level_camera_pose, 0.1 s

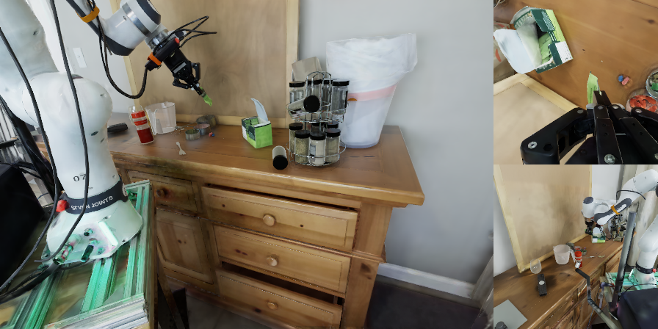R -191 153 928, 50 86 2, -86 50 10, 1. Camera 352, -4 46 89, 100 8 0
R452538482550586502414550510001

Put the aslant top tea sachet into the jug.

R442538489543590501410542508000
